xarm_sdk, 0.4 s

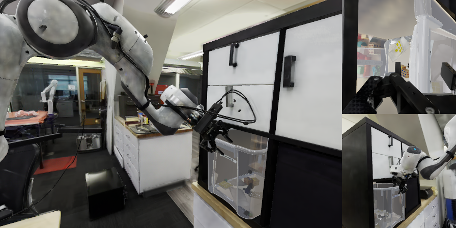R 758 5 306, 64 -39 -66, -72 1 -70, 61. Camera 227 -454 542, 49 86 -15, 87 -49 2
arm.set_servo_cartesian([757.8, 5.1, 306.5, -133.6, -15.9, -106.6])
arm.set_gripper_position(590)

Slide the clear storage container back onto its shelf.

arm.set_servo_cartesian([756.7, 4.6, 311.7, -132.7, -15.3, -107.5])
arm.set_gripper_position(592)
